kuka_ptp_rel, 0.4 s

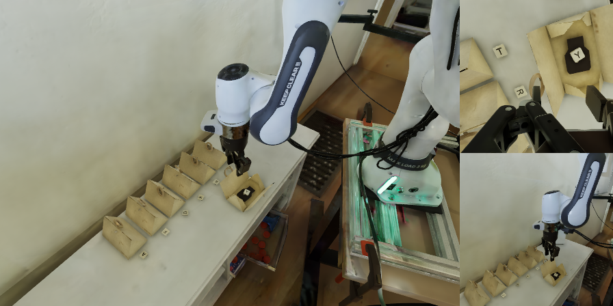R joints 9 21 0 -146 -5 165 -33, 433 76 119, -1 -1 -100, -74 67 0, 53. Camera 298 571 764, 19 -64 -75, -96 -29 0

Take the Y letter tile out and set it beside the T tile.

PTP_REL {A1 0.43, A2 -1.38, A3 1.52, A4 -2.96, A5 -4.58, A6 1.65, A7 -5.72}
GRIP(54.1)
